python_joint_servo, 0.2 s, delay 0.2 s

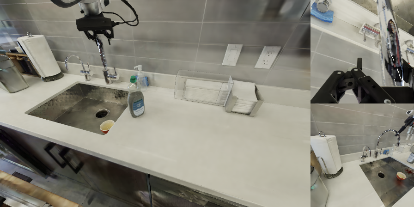R joints -19 11 8 -106 27 138 -58, 700 -86 325, 43 24 -87, -49 87 0, 61. Camera 71 -579 482, 75 24 -61, 30 -95 -2
arm.servo_j([-0.336, 0.199, 0.143, -1.852, 0.468, 2.415, -1.016])
arm.gripper.move(0.061)

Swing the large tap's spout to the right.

arm.servo_j([-0.340, 0.215, 0.140, -1.822, 0.477, 2.392, -1.036])
arm.gripper.move(0.060)
